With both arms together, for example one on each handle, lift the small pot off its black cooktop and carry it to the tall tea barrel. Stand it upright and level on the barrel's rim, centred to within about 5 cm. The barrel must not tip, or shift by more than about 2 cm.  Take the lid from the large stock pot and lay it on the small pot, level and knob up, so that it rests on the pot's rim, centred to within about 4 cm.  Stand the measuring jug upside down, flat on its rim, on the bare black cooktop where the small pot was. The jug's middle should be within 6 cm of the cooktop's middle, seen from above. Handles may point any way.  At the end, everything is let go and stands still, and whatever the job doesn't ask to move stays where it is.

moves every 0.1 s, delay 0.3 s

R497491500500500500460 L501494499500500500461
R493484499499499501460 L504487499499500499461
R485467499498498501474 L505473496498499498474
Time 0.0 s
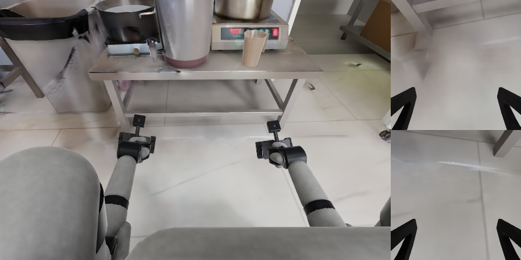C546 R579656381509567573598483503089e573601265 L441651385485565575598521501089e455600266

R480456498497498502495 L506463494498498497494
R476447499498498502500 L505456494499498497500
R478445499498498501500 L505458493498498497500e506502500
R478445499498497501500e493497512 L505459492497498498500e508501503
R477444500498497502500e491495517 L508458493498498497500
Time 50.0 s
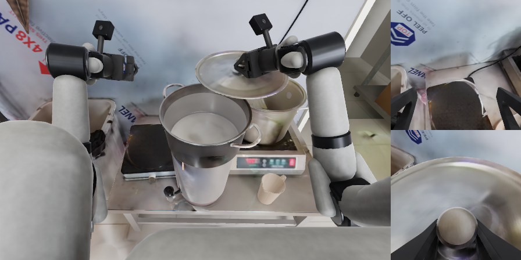C546 R533567385451550572583500556038e574586287 L444572391518551584598500479087e445586281

R478501479499491501490
R480504480499492501490
R477507477500492501490
R472508474499491501490e508503492
R474512476499492501490e507504491
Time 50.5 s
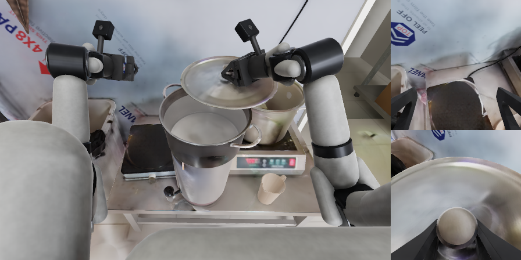C546 R523567376443550566575499566038e575587284 L444572391518551584598500479087e445586281

R479511481501494500490
R482510484502496501490
R486509487501497501490
R490507490
R490506491501498501490e507501495
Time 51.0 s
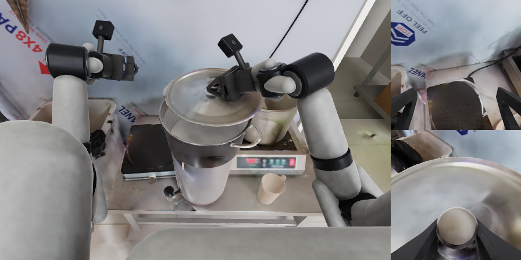C546 R510574364435551556566501575038e577589280 L444572391518551584598500479087e445586281

R490505492e509499496
R494503494501497500490
R497504497
R496503497
R495505497
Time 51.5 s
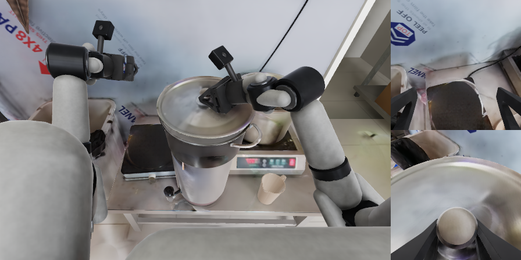C546 R507578361435551556565500576038e578591278 L444572391518551584598500479087e445586281

R496506497
R498506498
R499505500e510497498
R499503500500500501525e509496500
R499501499500499501525
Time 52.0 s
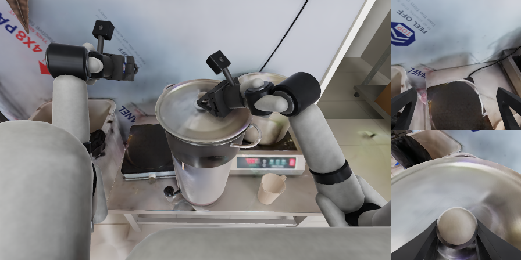C546 R505580359434551555564500577038e580591276 L444572391518551584598500479087e445586281

R500501499500499501523
R500503498499499501505
R500504498
R499504498
R500502499
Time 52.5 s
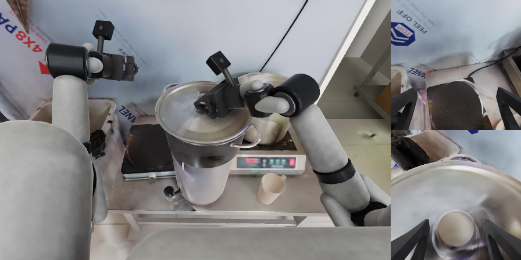C546 R505580360434550556564499577061e582590276 L444572391518551584598500479087e445586281

R500502499
hold
hold
hold
hold
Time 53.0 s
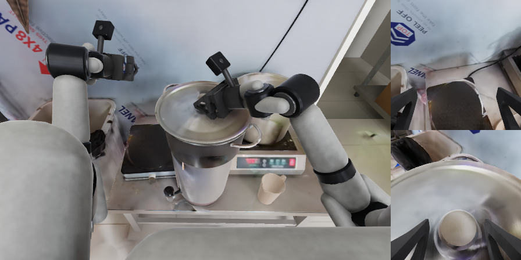C546 R505580360433549555564500577061e582590276 L444572391518551584598500479087e445586281

R502494498
R504487497
R510475494
R514467492499500498500
R523472494500499497482e520480511
R529484495499497496482e536474503
R534497499499499494490
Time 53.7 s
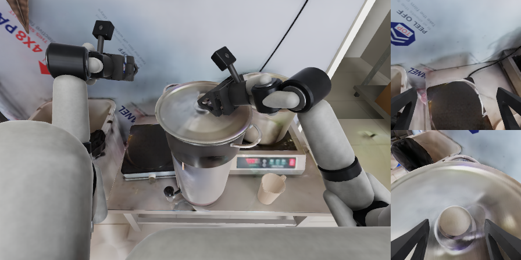C546 R510573358434551555564500577061e585587277 L444572391518551584598500479087e445586281

R533501499499498494500
R532502496498496494500
R539503498498498493500
R525503498499498495500e529473489
R524504498499498496500e529470486
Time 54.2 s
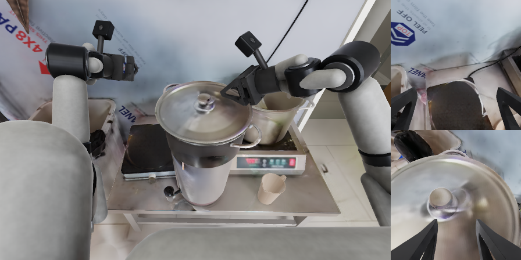C546 R523569356434556550560500580042e597578277 L444572391518551584598500479087e445586281

R532506498497498494500
R543505501497499493500
R526506499498499496500
R525508498497498496500
R530507497497497495500e517473482
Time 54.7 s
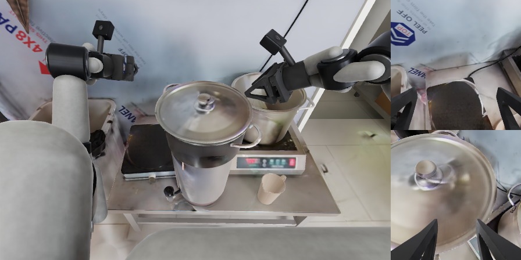C546 R538568355437562546556496582042e611564270 L444572391518551584598500479087e445586281

R542505500497499493500e519468479
R527506498498499495500
R526509497497498496500
R531508497497497496500
R541506499497498494500
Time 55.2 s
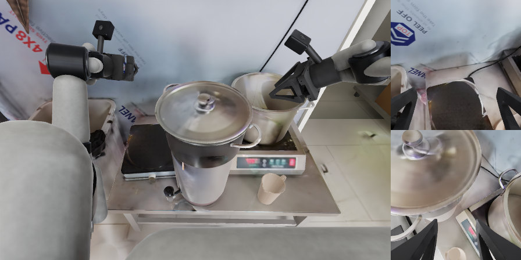C546 R553569354440568542553494585042e619553262 L444572391518551584598500479087e445586281

R527508499497500495500
R526512498497499495500
R532512498497497494500
R537512498497498493500e503494490
R529524496495497492500
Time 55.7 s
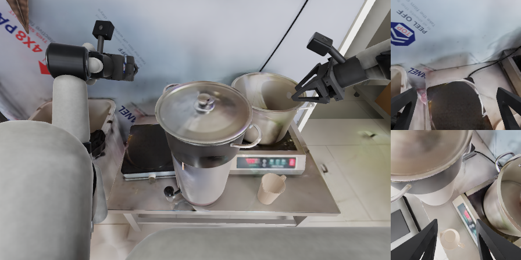C546 R566571353443574536549495587042e622548256 L444572391518551584598500479087e445586281

R522534493494495490500
R519537492494495490500
R515537493495496490500
R513537494495495490500
R512539493495495489500
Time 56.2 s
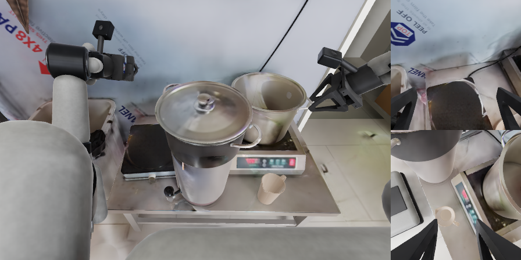C546 R579579351451583528541494591042e623545253 L444572391518551584598500479087e445586281

R510527495496497493500
R509526496497497493500
R512532496497496491500
R514538494496495488500
R511525496497497492500
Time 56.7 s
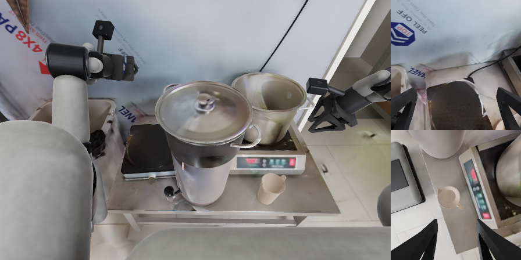C546 R584595347462591516532497595042e623539255 L444572391518551584598500479087e445586281

R508525497497497493500
R508533497496497492500
R509542494495496490500
R504543496496497492500
R498542501497498495500
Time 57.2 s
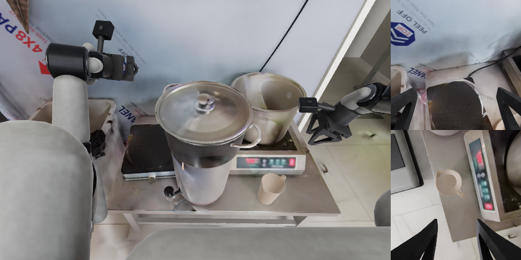C546 R588608346473596510525497597042e621529261 L444572391518551584598500479087e445586281

R495541504498498496500
R498527501498499497500
R497527501
R494530508500499498500e483504526
R492537509500498497500e478506533
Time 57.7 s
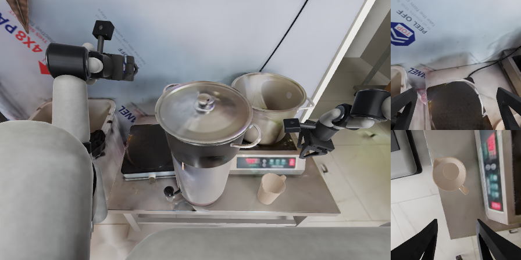C546 R588626346482598504520500598042e615528273 L444572391518551584598500479087e445586281

R496528501498499498500
R497528502499500498500
R495531507500500498500e480512524
R491537509500498497500e474516528
R495527503499498497500
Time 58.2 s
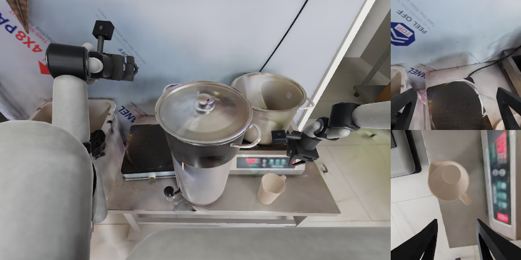C546 R585640349485599502519501598042e607532285 L444572391518551584598500479087e445586281

R497525502
R496522506500500499500
R498522508500499497500
R497517507500498497500
R498514506500498497500
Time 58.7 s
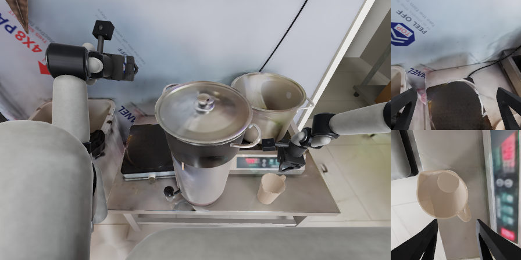C546 R581654352486599500518502598042e598537295 L444572391518551584598500479087e445586281

R501512505
R503511503 L501502500
R504510503
R503509504 L501498500
R504508504
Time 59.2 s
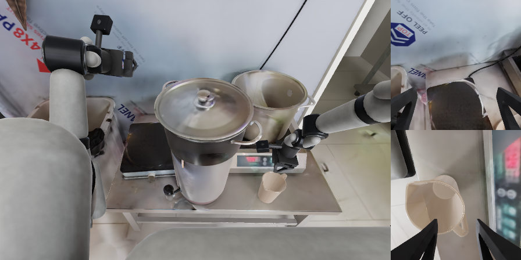C546 R578656353487599500516503599042e589536301 L444568392518551584598500479087e444584283

R504508504
R504507503
R504504502
R505502502
R505500502
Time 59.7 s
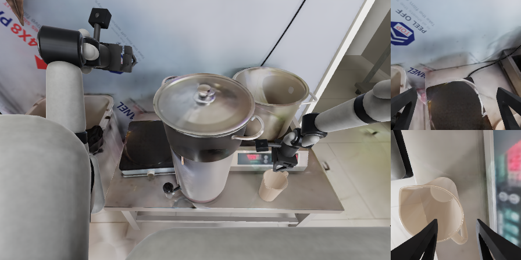C546 R577655354487599500516503599042e589536301 L444564392518551584598500479087e444582284

R505500501
R505500502
R505500502
R504500502
R503500502
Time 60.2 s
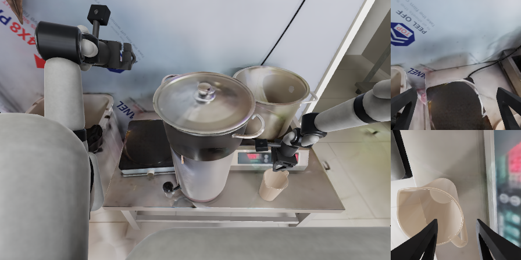C546 R577655354487599500516503599042e589536301 L444563392518551584598500479087e443582285

hold
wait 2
R502506501
R504512501
R504521500
R503525499 L499504500
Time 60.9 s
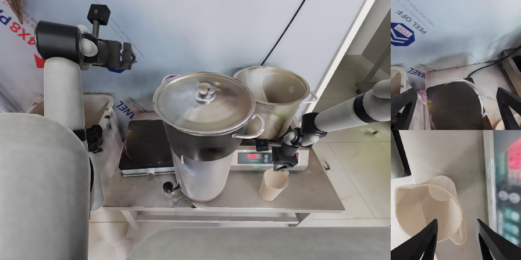C546 R578655354488599500516502599042e589537301 L444563391518551584598500479087e443582285

R504525498 L499503500
R504518498 L500502500
R501515498
R500513498
R500513498 L500496500
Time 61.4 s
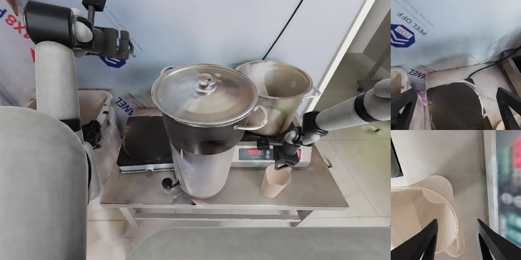C546 R579655355489599500517502599042e589536301 L445555391518550585598501479087e442577288

R500512498
R500512498
R500509498
R500509498
R500509499
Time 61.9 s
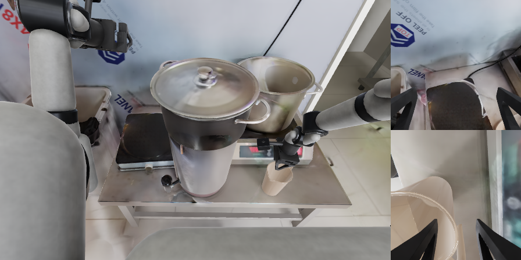C546 R580655355489599500517502599042e589536301 L445550391518550585598500479087e441574290

R500507499
R500504499500500500460
R500503499500500500460
R500502499500500500471
R500501499500500500492
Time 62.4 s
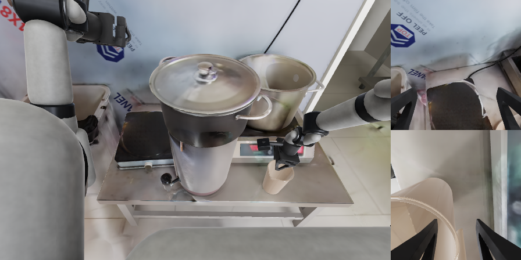C546 R580655355489599500517502599035e589536301 L445547391518550585598500479087e441572291

R500502498499500500495
R500502500500500500495
R500502499500500500495
hold
hold
